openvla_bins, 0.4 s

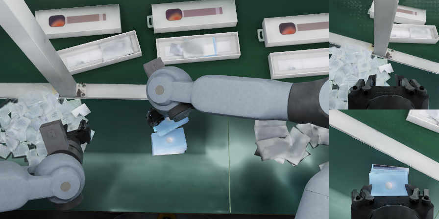R 11 21 1239, 0 22 98, 89 -44 10, 73. L -227 37 1181, -8 -32 94, 96 -26 0, 42. Camera 1265, 0 -22 -97

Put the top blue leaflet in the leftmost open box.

128 129 132 128 128 128 177 128 128 128 128 128 128 104
